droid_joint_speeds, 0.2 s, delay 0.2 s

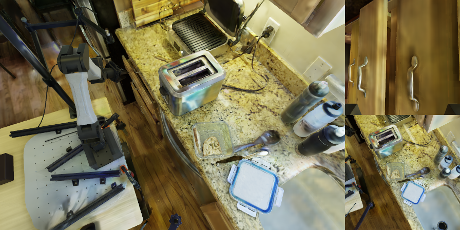R joints 70 140 63 34 31 -47, 269 399 -90, 71 42 -57, 62 2 78, 35. Camera 156 -398 826, 22 40 -89, 88 -48 0

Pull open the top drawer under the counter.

[-0.13, 0.25, 0.40, -0.06, -0.07, -0.08, 0.43]
